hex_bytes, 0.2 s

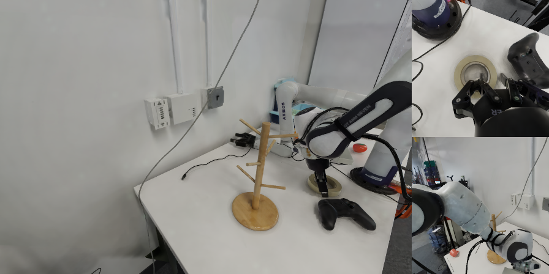R 462 507 508, 34 92 -18, -45 -1 -89, 52. Camera 525, -1 44 90, 100 3 0

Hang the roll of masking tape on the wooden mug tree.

7F8801804800800800651
